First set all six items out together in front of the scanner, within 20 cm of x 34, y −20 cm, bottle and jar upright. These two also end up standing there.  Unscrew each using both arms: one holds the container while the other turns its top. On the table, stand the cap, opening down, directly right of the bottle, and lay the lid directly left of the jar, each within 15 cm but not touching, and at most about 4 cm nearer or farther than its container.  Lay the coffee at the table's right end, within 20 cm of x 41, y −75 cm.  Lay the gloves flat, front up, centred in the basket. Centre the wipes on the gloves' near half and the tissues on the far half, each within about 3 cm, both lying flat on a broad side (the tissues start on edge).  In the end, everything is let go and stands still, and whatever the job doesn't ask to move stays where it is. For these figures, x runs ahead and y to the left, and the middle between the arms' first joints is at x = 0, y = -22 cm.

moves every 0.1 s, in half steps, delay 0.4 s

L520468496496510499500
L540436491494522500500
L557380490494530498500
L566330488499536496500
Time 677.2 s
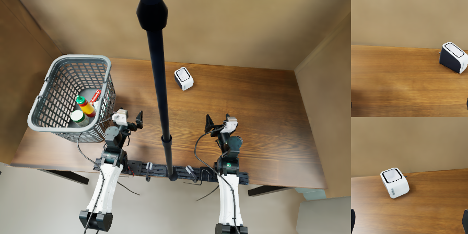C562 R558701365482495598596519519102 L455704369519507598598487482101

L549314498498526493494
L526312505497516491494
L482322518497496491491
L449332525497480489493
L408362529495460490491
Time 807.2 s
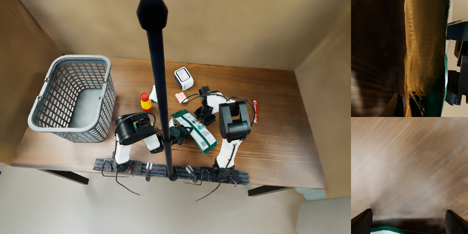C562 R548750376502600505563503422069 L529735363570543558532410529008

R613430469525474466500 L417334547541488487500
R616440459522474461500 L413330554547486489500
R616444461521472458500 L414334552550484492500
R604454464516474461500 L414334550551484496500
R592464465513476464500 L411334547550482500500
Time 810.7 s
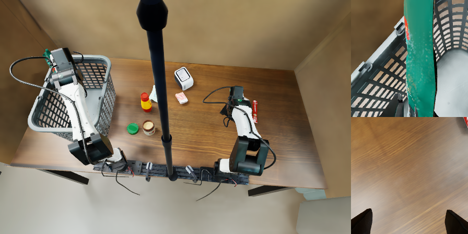C562 R584724374526589539580503440069 L386667384432564535567536564007

L502618515445548496500
L509612517452552494500
L515590521464550496500
L519570528478546496500
L516546532492534498500
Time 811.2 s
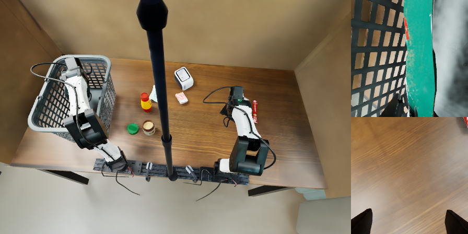C562 R584724374526589539580503440069 L385704385443582509582555519007

L511534526500522500500
L506522523504514499500
L506514521506510500500
L506506521506510500500
L509504519505510497500
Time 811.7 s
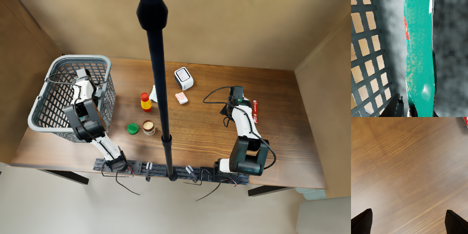C562 R584724374526589539580503440069 L387724384448585503585552491007

L508502517506510495500
L509502517506510495500
L509502517506508495500
L510502515506508495500
L510502515506508495500
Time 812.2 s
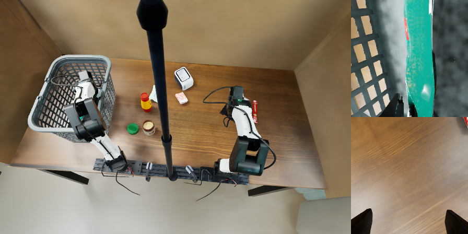C562 R584724374526589539580503440069 L386725384446584504583554490007

L511502514504506495500
L512502510504506493500
L512500510504504493500
L512500510504504493500
L510502509504502493500
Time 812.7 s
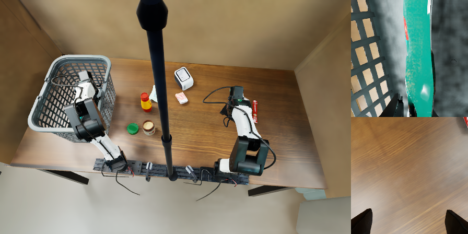C562 R584724374526589539580503440069 L386725385445583505583555489008

L510500509504502493500
L510500507504502495500
L510500509504502495500
L508502507
L505502506
L505502504
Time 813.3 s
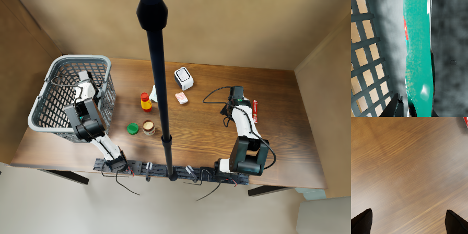C562 R584724374526589539580503440069 L386725385445584506583555488008

L505500504
L505500504
L503500503
L503500503
L503502503
L503500503
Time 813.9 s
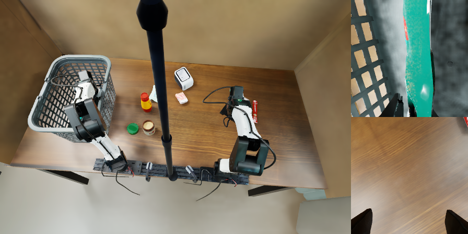C562 R584724374526589539580503440069 L387725385447584507583554488008

L503500503
L503500503
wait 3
L501496502501500498518
L499492504501500496518
L488484499498498499534
L465470492495494511525
L452460494497490518536
L445456494496490522525
L442458491496488522536
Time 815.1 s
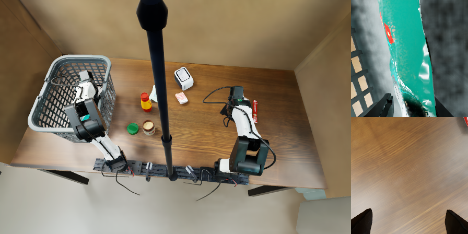C562 R584724374526589539580503440069 L392727387457590511589544486030

L441462487494488521525
L449472483494488521512
L460484482494488521500
L466496480492486519500
L472506475492486514500
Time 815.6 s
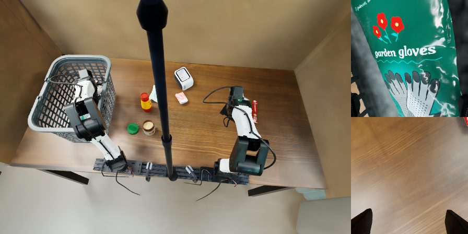C562 R584724374526589539580503440069 L395726388464592512591538483091

L473518471489486509500
L475526472488486505500
L473530471487486500500
L473532471486486498500
L477528472485488494500
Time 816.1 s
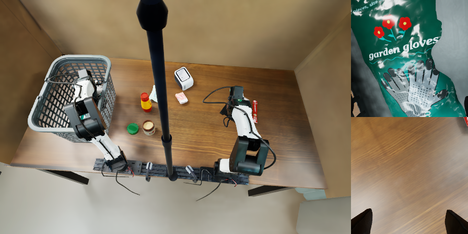C562 R584724374526589539580503440069 L397727388468594512593534483097

L476522474484488489500
L477502481486490490500
L472486490490492491500
L464480494496494501500
L459480498497496512500
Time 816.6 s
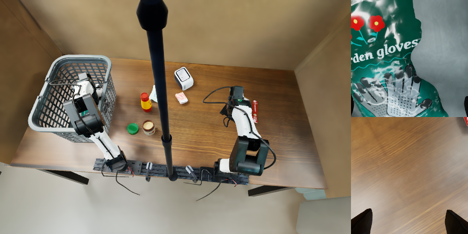C562 R584724374526589539580503440069 L400734387482598508597519483097

L456484495495496517500
L452484494494496519500
L450486492494496521500
L450486492494496521500
L453488488494496521500
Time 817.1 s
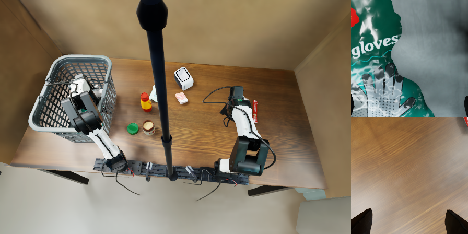C562 R584724374526589539580503440069 L403734386498600504599503485097

L456492485492496521500
L463496485492496519500
L470496487493498517500
L478498489494498513500
L484498491495498511500
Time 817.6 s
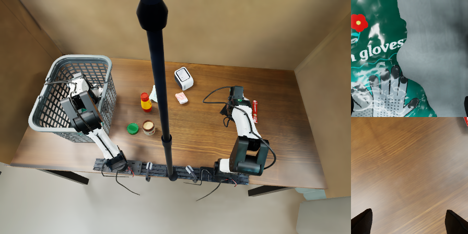C562 R584724374526589539580503440069 L401733387497600506599504485097

L491498495496498507500
L497498497
hold
hold
L503500503
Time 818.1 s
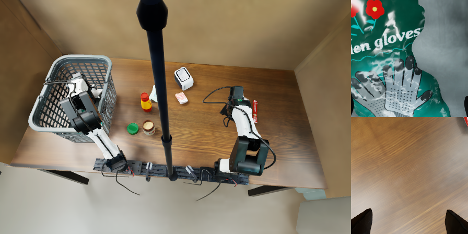C562 R584724374526589539580503440069 L398733385490599502598510486097

L503500503
hold
L494462505504500499500
L488426505506498500500
L479382527523496507500
L475354543540492514500
L483330551551492517500
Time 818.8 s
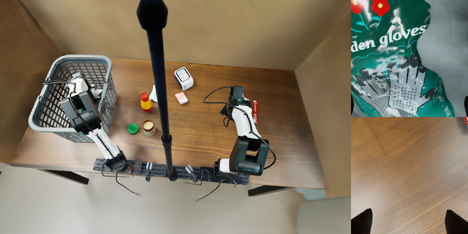C562 R584724374526589539580503440069 L397732385489599501598511486097

L493316552556490516500
L507318554556494515500
L520324554555496510500
L540332554554502508500
L558334557555506506500
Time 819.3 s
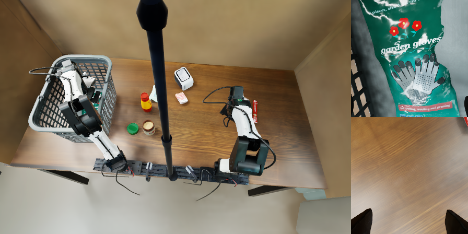C562 R584724374526589539580503440069 L392710391481597515598520492097

L585344558551512503500
L602352557548516500500
L630384555540522493500
L644410555532524491500
L658456551517526486500
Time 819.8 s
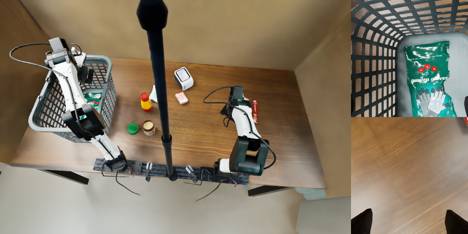C562 R584724374526589539580503440069 L395677404472584546595531502097

L661488548505528483500
L653534547492524483500
L647566546482522484500
L639590539475518484496
L632598533473512486500
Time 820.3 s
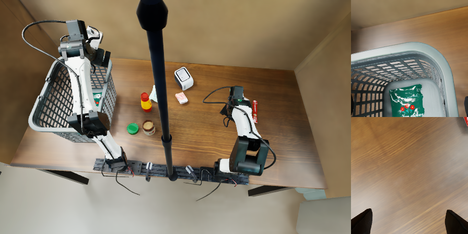C562 R584724374526589539580503440069 L422657415483572568595530493097

L620610523470506487500
L612622516466502488500
L599640511464498489500
L590654506459494492500
L584664500458490494500
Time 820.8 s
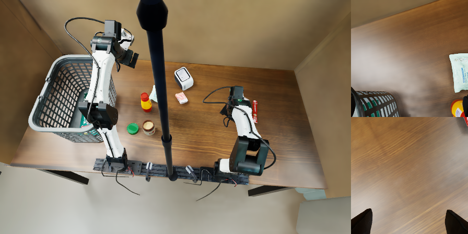C562 R584724374526589539580503440069 L452671424501581559595518474094

L580668497458486494500
L571668492462484495500
L566666488464482496500
L548650485470484497500
L536634485476488497500
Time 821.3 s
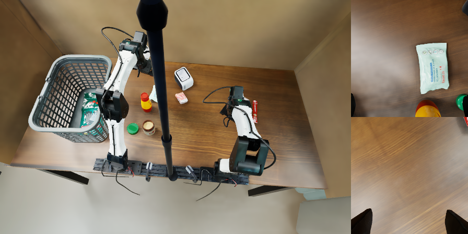C562 R584724374526589539580503440069 L472697427504592538596507472094

L522586483484492497500
L513548483488496499500
L511524484492500498500
L512518487
L512518487494502498500
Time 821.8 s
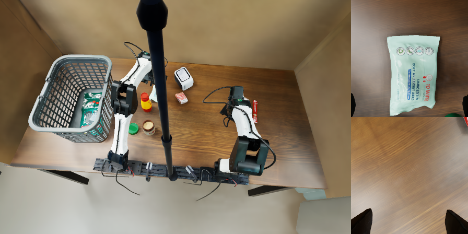C562 R584724374526589539580503440069 L481726428502598521598503480094

L512518487494502498500
L510518488
L507516492
L502510494
L501506498
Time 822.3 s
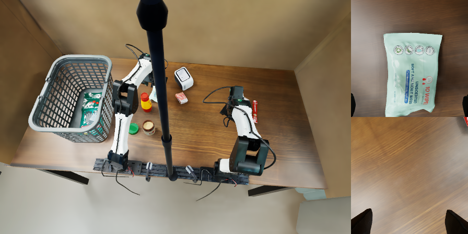C562 R584724374526589539580503440069 L482728427502598519598502482094

hold
hold
hold
hold
hold
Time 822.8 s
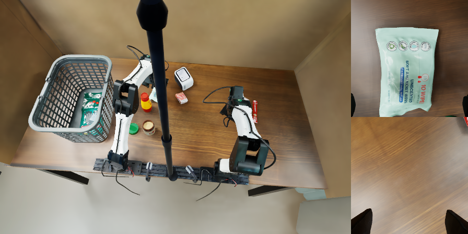C562 R584724374526589539580503440069 L483730426502599517598501481094

L497532497496504501500
L493566494491506503500
L491584489486506506500
L490586491484506506500
L492562498488506505500
L493544502493504504500
L494518507
L497498512
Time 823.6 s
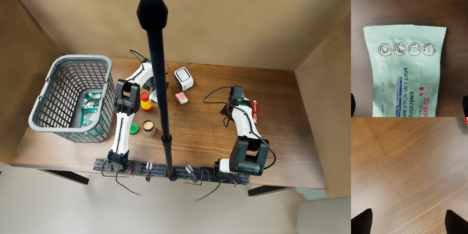C562 R584724374526589539580503440069 L483740425501599512598502480094

L497496512
L497496512
L497496512
L497496512
L497496512
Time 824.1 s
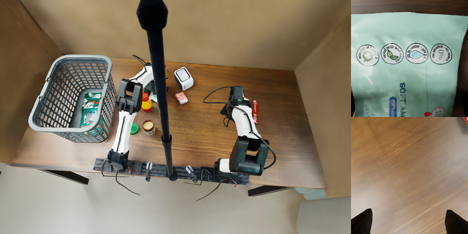C562 R584724374526589539580503440069 L482748424499600506598502479094

L497496510
L498494506
L499496504
L499496504
L499496504
L499496502
L499496502
